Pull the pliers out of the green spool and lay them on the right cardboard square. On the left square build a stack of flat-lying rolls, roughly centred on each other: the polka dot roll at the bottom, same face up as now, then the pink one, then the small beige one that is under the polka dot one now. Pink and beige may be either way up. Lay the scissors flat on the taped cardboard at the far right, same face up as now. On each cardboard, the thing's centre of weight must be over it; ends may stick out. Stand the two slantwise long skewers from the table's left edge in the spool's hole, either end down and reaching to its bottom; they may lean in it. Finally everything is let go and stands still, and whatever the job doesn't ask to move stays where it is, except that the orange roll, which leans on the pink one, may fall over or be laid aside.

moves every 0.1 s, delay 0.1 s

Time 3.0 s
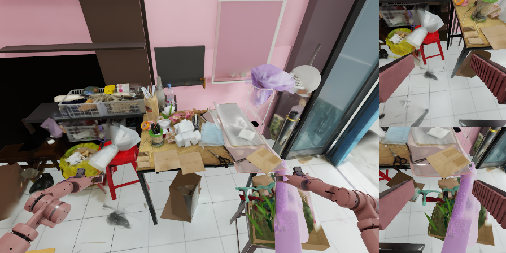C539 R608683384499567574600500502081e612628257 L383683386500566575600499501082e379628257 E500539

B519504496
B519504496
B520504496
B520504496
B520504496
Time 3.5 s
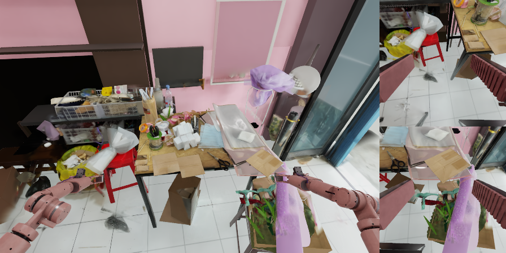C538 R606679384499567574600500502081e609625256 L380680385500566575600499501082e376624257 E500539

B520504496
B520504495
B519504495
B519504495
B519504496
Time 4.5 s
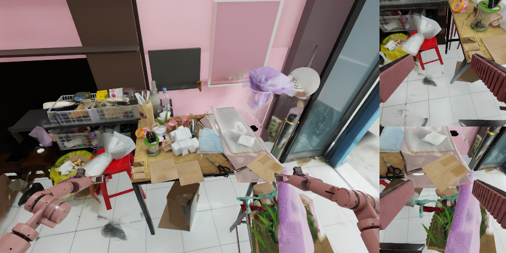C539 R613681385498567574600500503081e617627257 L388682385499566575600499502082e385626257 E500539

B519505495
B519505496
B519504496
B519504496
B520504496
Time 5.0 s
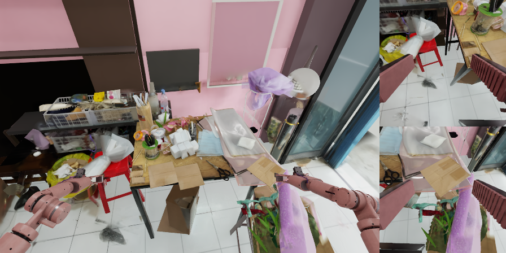C540 R607682382498567574600500503081e611628255 L382682382499566575600499502082e378627254 E500539

B520504495
B520504495
B520504495
B519504496
B519504496
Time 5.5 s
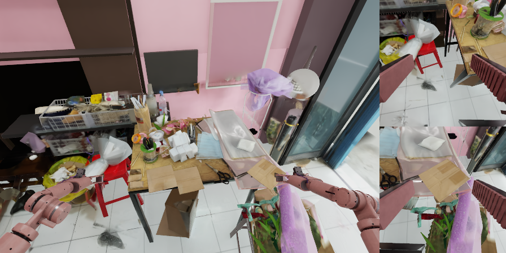C539 R612683387498567574600500504081e617628259 L387683385499566575600499502082e385628257 E500539

B519504496
B519504496
B520504496
B520504496
B520504495
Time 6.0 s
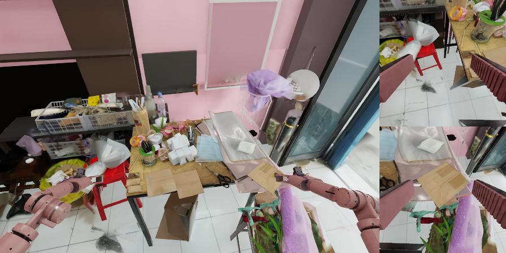C539 R611681379499567574600500501081e613626252 L385681383500566575600499500082e380625255 E500539

B520504495
B519504495
B519504496
B519505496
B519505496
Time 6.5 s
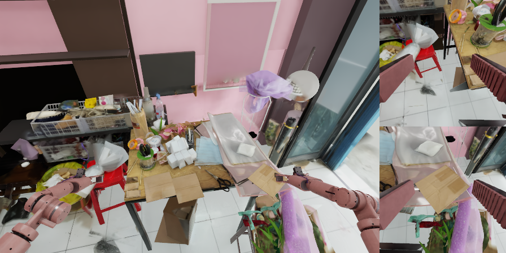C539 R611679383498567574600500503081e615625255 L385679383499566575600499502082e382624255 E500539

B520505496
B520504495
B520504496
B520504496
B519504495
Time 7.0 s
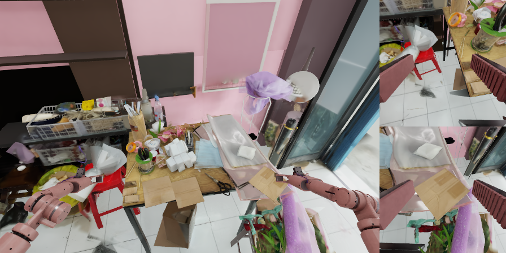C539 R612682385498567574600500503081e616627257 L386682385499566575600499502082e383626257 E500539

B519504495
B519504496
B519504496
B520504496
B520504496
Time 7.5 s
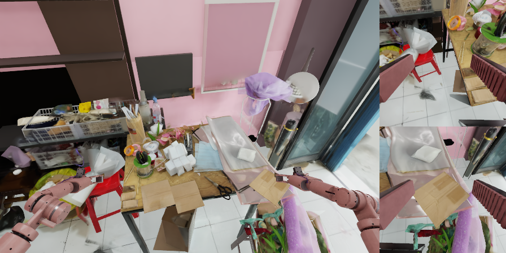C539 R611681384498567574600500503081e615627257 L385682385499566575600499502082e382626256 E500539

B520504495
B520504495
B519504496
B519504496
B519505496
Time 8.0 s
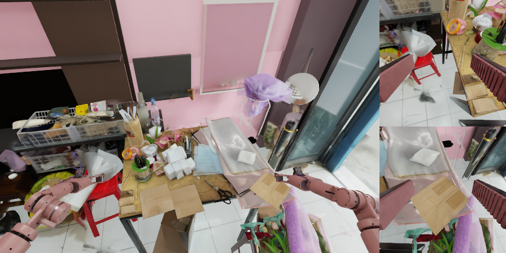C539 R613683383498567574600500503081e617629256 L388683383499566575600499502082e384628254 E500539

B519505496
B519505495
B520504495
B520504496
B520504495
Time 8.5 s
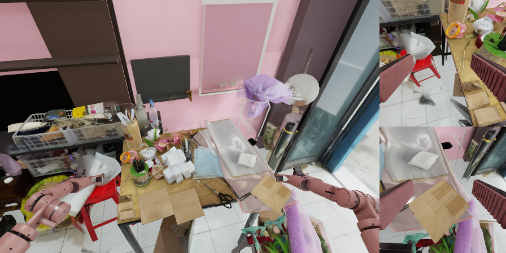C539 R617682383498567574600500503081e621627256 L391682383499566575600499502082e388627255 E500539

B520504496
B519504496
B519504496
B519504496
B519504495
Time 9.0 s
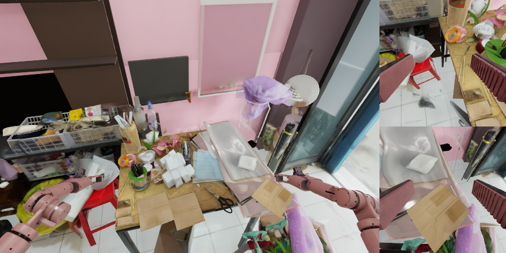C539 R614682384497567574600500504081e620627257 L389682380498566575600499503082e388626252 E500539

B520504495
B520504496
B520504496
B520504496
B519503495
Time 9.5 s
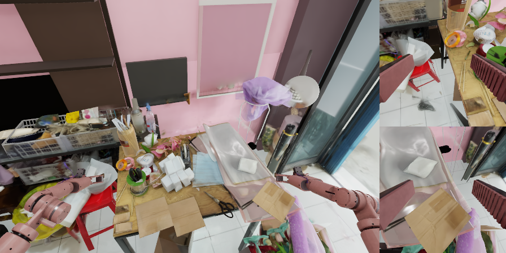C539 R613682382498567574600500503081e617627254 L387682381499566575600499502082e385626253 E500539

B519503495
B519503496
B519503496
B520503496
B520503496
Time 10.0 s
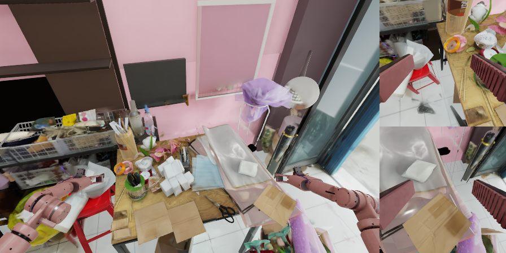C539 R610678385499567574600500501081e612623257 L385678388500566575600499500082e380623260 E500539

B520503495
B520503495
B520503496
B520503496
B520502496
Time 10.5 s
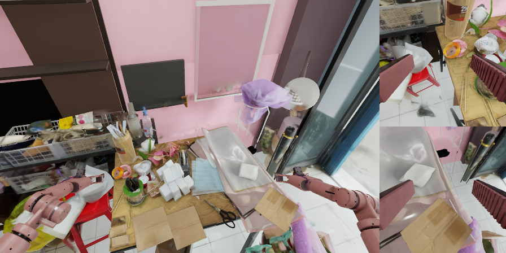C539 R612681385498567574600500503081e616627258 L386682385499566575600499502082e384626256 E500539

B520502496
B520502495
B519503496
B519503496
B519503495
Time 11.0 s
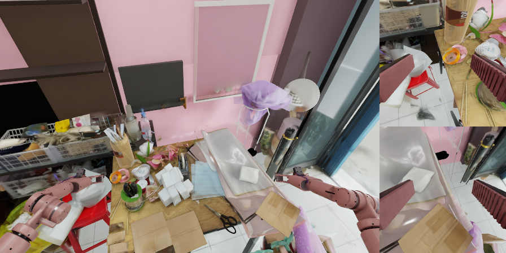C539 R609680385497567574600500504081e614625258 L384680383499566575600499503082e382625255 E500539

B520503495
B520502496
B520502496
B520502496
B520503495
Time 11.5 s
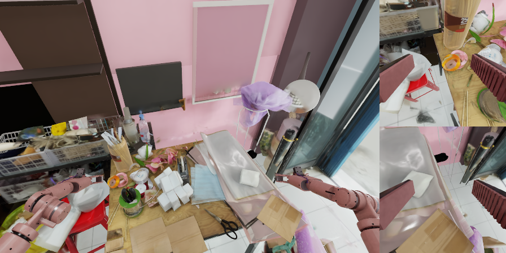C539 R614680385497567574600500504081e619625258 L388680383498566575600499503082e386625254 E500539

B520503495
B520503496
B520503496
B520502496
B520502495
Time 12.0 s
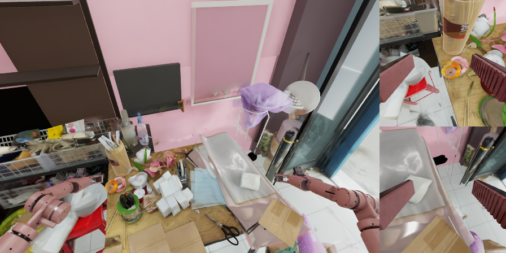C539 R613682383498567574600500503081e617627256 L387682383499566575600499502082e384626254 E500539

B515502497
B510501498
B505500499
hold
hold
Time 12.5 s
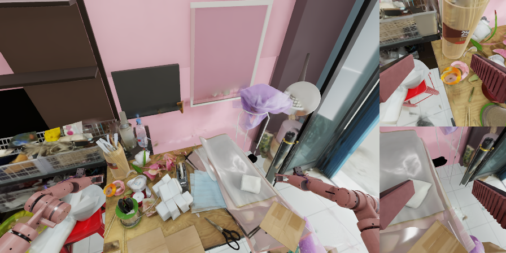C539 R612683383498567574600500503081e616628255 L387683382499566575600499502082e385627256 E500539

hold
R495501497499498499500 L506498500498499500500
R490502494497497498500 L512497501496499500500
R478502486493493497500 L527491503491498499500
R468503480491490496500 L538488503486497498500
R463503477490488494493 L548486507485497498500
R459504476488487494493 L551488507483496498500
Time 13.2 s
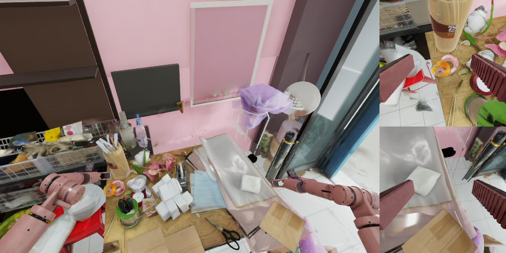C539 R600685374493577563598494517080e614628257 L401681382497581559600499507082e394625269 E500539

R457503475488486494491 L552496507483496498500
R456502475488486493495 L552502508483496498500
R457503475488486494493 L547508506484496498500
R457503476489487494495 L544509506486497498500
R458503476489487494493 L529507504490498499500
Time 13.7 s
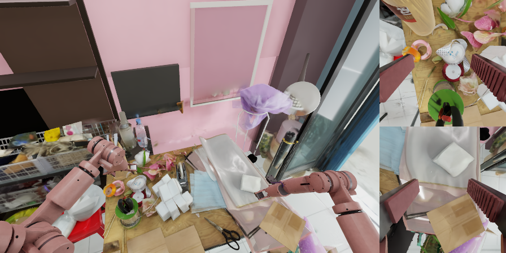C539 R578687359490591541590490543068e607627266 L426685383496595530599499515082e410614294 E500539

R457502475488486495500 L518502504495499500500
R457503475488486494486 L508501502
R456503474488486493488 L502499501
R456503474488486494492
R457503475488487495500
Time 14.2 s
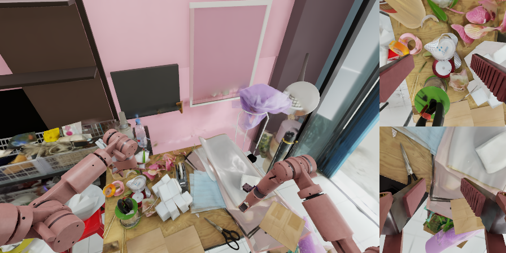C539 R555690345494598516574493567053e594622278 L431685384496597525599500516082e414608301 E500539

R460502477489488495500
R462502478490488495500
R473501485493491496500
R483500491496495498500
R493500497
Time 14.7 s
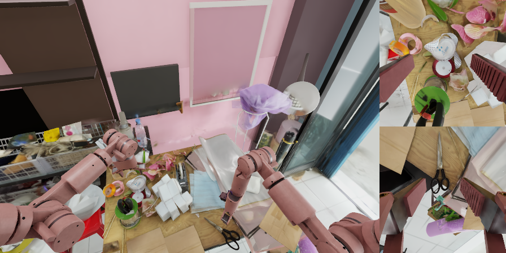C539 R539691335500600500561500579053e581616285 L431685384496597525599500516082e414608301 E500539

R498500499
hold
hold
R500507500e499506501 L500507500e500506501
R500514500e499513501 L500514500e500513501
R500517500e499518501 L500518500e500517501
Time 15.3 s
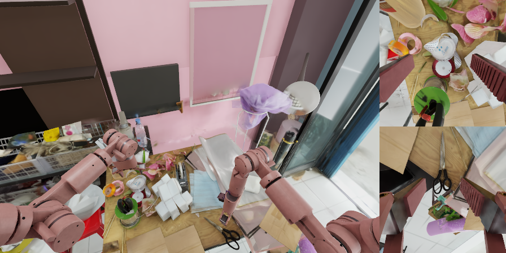C539 R539693335500600500561500579053e579617286 L431687384496597525599500516082e414610301 E500539

R500518500e499518501 L500518500e501518501
R500518500e499518501 L500518500e501518501
R500518500e499518501 L500518500e500518501
R500518500e499518501 L500518500e500518501
R500518500e500518501 L500518500e500518501
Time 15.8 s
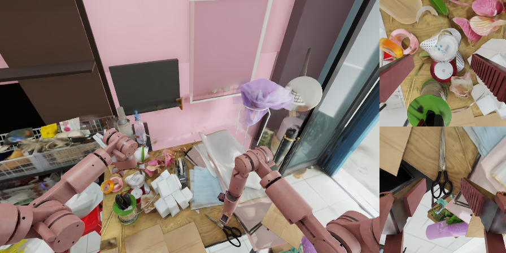C539 R539692334500600500560500580053e580616285 L431687382496597525599500517082e415608299 E500539

R500519500e500518501 L500518500e500518501
R500513500e499512501 L501512500e501512501
R500506500e499506501 L500506500e501506501
R500502500e499504501 L500503500e500503501
R500503500e499504501 L500503500e500504501
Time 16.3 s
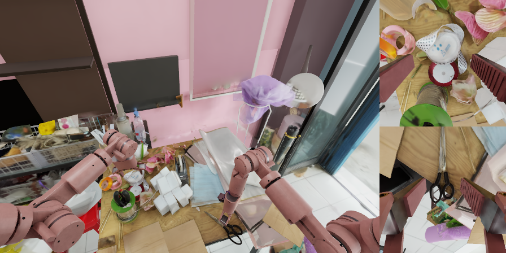C539 R540690335500600499561500579053e580614286 L432685385496597526599500516082e415607302 E500539

R500503500e499505501 L500503500e501505501
R500503500e499506501 L500503500e501506501
R500504500e499505501 L500504500e501505501
R500503500e500504501 L500503500e500504501
R500503500e500504502 L500503500e500504501
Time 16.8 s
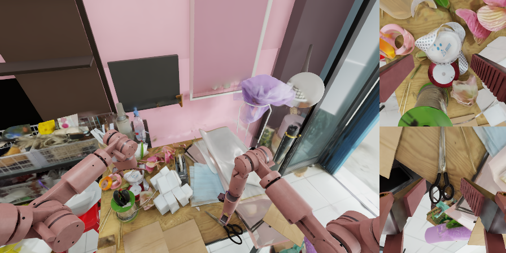C540 R538692333500600500561500579053e578616284 L430686383496597526599500516082e413609300 E500539

R500503500e499506501 L500503500e501505501
R500503500e499507501 L500503500e501506501
R500503500e499505501 L500503500e501505501
R500503500e500504501 L500502500e500503501
R500503500e499504501 L500503500e500504501
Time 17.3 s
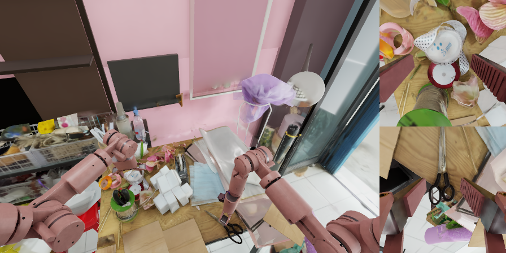C540 R538692333501600499561500579053e578616284 L430686383496597525599500516082e413608300 E500539

R501503500e499505501 L500503500e501505501
R500503500e499506501 L500503500e501506501
R500503500e499504501 L501503500e501504501
Re500502501 Le500502501
Re500502501 Le500502501
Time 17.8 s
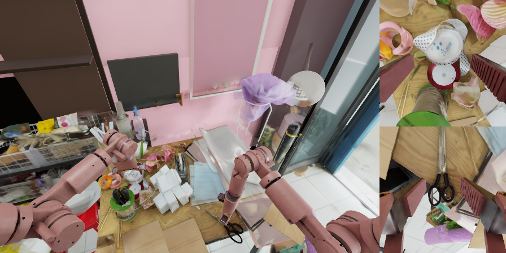C538 R538689336500600500561500579053e579613287 L430683385496597525599500516082e414605303 E500539

Re499502501 Le501501501
Re499502501 Le501501501
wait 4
R499504500 L500503500
R499507500 L500506500
R499514500 L500513499
R498519500 L500518499
R499521499 L500520500
R499521499499501499500 L499519501499499500500
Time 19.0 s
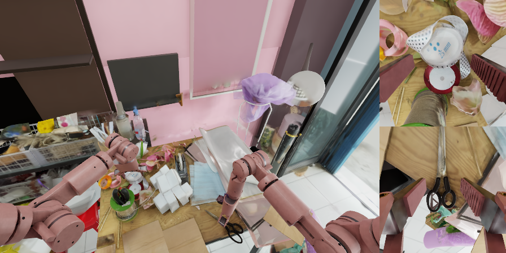C538 R537696337500600500561500579053e578612287 L431690386496597526599499516082e413605303 E500539

R500516499 L499515502
R499511499 L499510505
R500507500 L499507503
R500504500 L499503502
R500502500500500500460 L500502501500500500483
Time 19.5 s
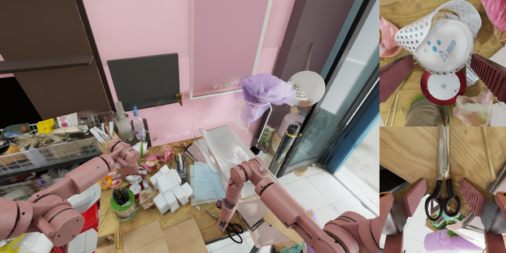C538 R538702336501600499561500579053e577612287 L430695387496597525599500517082e413603305 E500539

R500501500500500500460 L500501501500500500483
R500501500500500500460 L500500500500500500488
R500501500500500500470 L500500500500500500490
R500500500500500500470 L500501500500500500490
R500500500500500500470 L500500500500500500490
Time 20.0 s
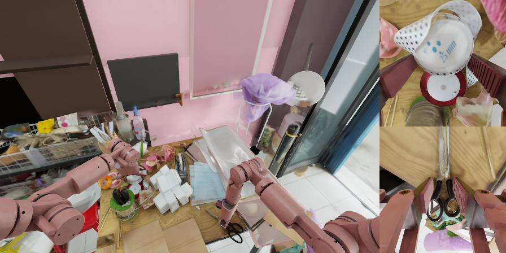C538 R537702336501600499561500579031e577612287 L430695387496597525599500517075e413603305 E500539

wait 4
R500497500 L500497500
R500493500 L500494500
R503486501 L504485499
R506479501500499500490 L507478497
R517476503500496500490 L517470492500502499490
R526475504501494500490 L526464487500503499490
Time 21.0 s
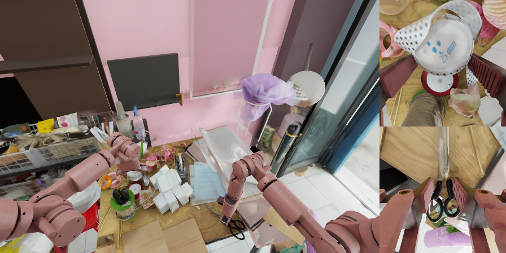C538 R540693337501600499559500581031e581613287 L434684386497597525599499516075e416603304 E500539

R535479505501492500490 L535460483500504500490
R540483506500490500490 L541458480500505500490
R545490507500487500490 L538467473501509499490
R547496507501485500490 L533476466501513499490
R548499506501485499490 L526492453499518500490e496522476
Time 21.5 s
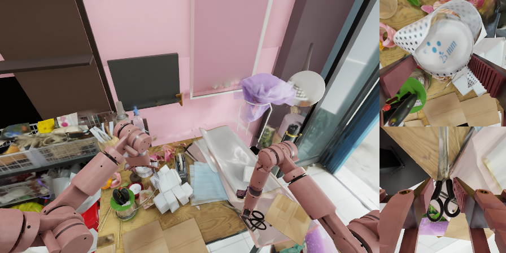C538 R561685340500600500540500592031e598616289 L452666373501597525600499501075e423606296 E500539

R549500505500484499490 L523500447500523500490e485527473
R549501506500484500490 L518507442500525500490
R549501506500484500490 L518508440500526500490
R549501506500484499490 L513513443499522500490
R549501506500484499490 L508517448499519500490e473519476
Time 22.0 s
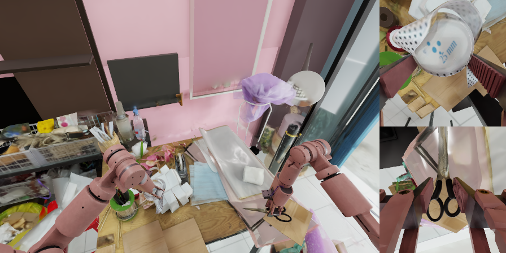C538 R586685342501600499509501600031e618615289 L462667344512597523591499458075e417618280 E500539

R545503505500486500490 L498524457500513500490e467518478
R541506504500489500490 L490531463500508501490
R533512503500494499490 L486535466499505501490
R526517502500497499490 L484537469499504500490
R520519501 L482538470500503500490
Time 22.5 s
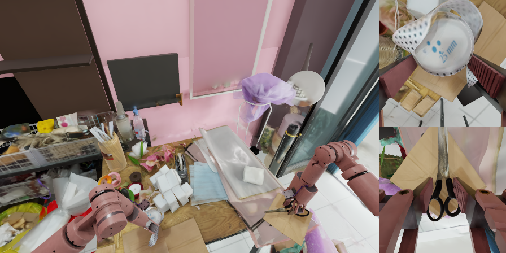C538 R605689344501600500490500600031e632612287 L458683325515597521583499445075e404625266 E500539

R517519501 L483538470500503501490
R511515500 L488533475
R506512500 L492529481
R503508500 L496521489
R501504500 L498515493
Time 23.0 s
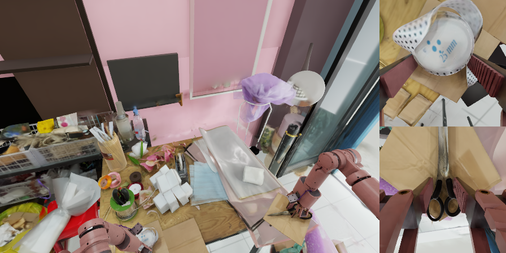C538 R610696345501600499491501600031e634612285 L453698314515597521582500442075e393627254 E500539

L500509497
L500505499
hold
hold
hold
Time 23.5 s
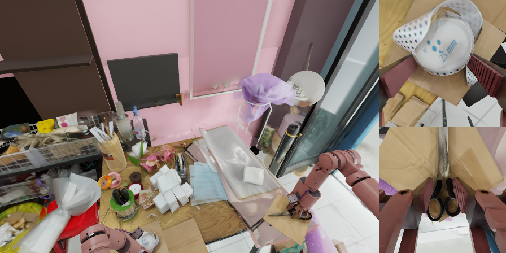C538 R610696345501600500491501600031e634612285 L453700314515597521581500442075e393627253 E500539

hold
R500501500500500500519 L500500500500501500514
R500501500500500500519 L500500500500501499508
R500500499500500500518 L500501500500500500507
R500500500500500500505
hold
